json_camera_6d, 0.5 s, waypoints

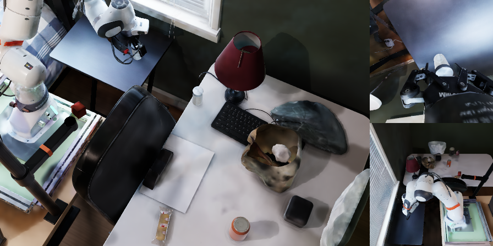R -223 -341 2014, 10 38 92, -65 -67 35, 79. Camera 1541, 0 -47 -88
{"arm": {"position": [-0.223, -0.341, 2.014], "rotation": [-0.750, 0.636, -0.180, -0.653, -0.670, 0.353], "gripper": 0.079}}

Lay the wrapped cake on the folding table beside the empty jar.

{"arm": {"position": [-0.223, -0.344, 2.008], "rotation": [-0.751, 0.634, -0.182, -0.652, -0.671, 0.354], "gripper": 0.080}}
